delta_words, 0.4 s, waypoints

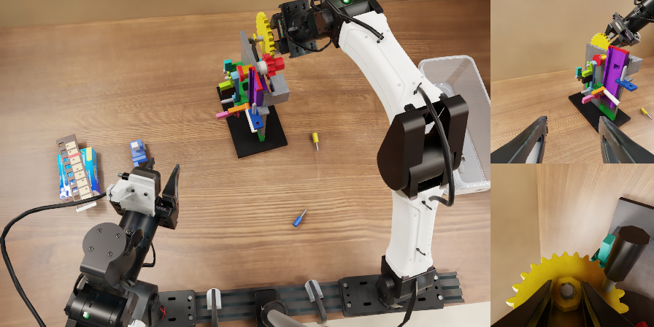R 55 689 565, -52 75 41, 23 59 -78, 25. L -144 645 248, 26 14 96, 97 0 -26, 44. Camera 891, -1 93 37, 100 1 0

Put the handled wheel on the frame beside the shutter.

R left 1 up 1 away 1 cw 1 close 7 L right 0 tipaway 0 open 1
